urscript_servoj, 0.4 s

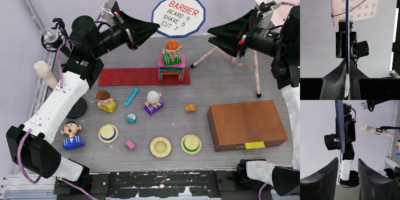R joints 1 71 89 -25 -53 78, 291 -148 483, 59 80 -7, 5 -13 -99, 31. L joints -24 83 82 13 38 -95, 335 11 478, 46 -88 14, -8 11 99, 3. Camera -167 13 957, 49 3 -87, -2 -100 -4
servoj([0.0088, 1.2319, 1.5488, -0.4444, -0.9251, 1.3551]) # right
rq_move(163) # right
servoj([-0.4194, 1.4511, 1.4320, 0.2196, 0.6604, -1.6663]) # left
rq_move(246) # left

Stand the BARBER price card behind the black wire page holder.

servoj([0.0080, 1.2327, 1.5709, -0.4074, -0.9149, 1.3647]) # right
rq_move(161) # right
servoj([-0.4189, 1.4511, 1.4320, 0.2193, 0.6604, -1.6643]) # left
rq_move(255) # left
